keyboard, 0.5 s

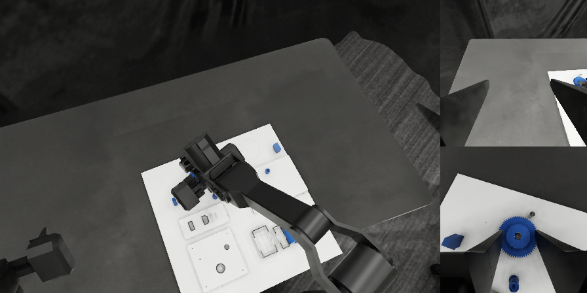R -59 755 278, -34 86 39, 75 0 66, 44. L -329 508 71, -26 66 71, 94 0 34, 86. Camera 789, -1 90 43, 100 1 0

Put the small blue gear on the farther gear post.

R> d64 r14 w21 k1 e8 x17
